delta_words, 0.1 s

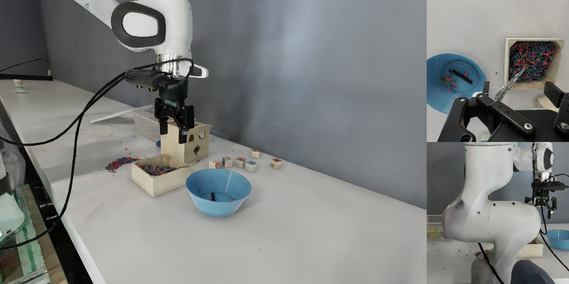R -101 196 576, 0 100 0, -70 0 71, 88. Camera 359, 2 33 95, 100 -6 0

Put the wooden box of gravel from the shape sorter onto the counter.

R left 2 near 2 tipaway 0 open 1
